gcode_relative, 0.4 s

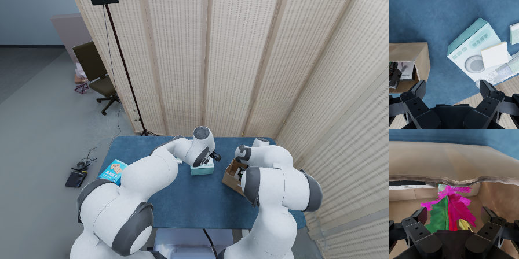R 398 -367 96, -38 13 -92, -57 -81 13, 85. L 500 -119 277, 26 -21 -94, 62 79 0, 85. Camera -53 -2 1121, 67 -3 -74, -2 -100 1

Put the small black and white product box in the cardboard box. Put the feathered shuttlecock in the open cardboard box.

T1 G91 G1 X0.5 Y-0.1 Z0.4 A-0.1 B-0.1 C0.1 S84.9
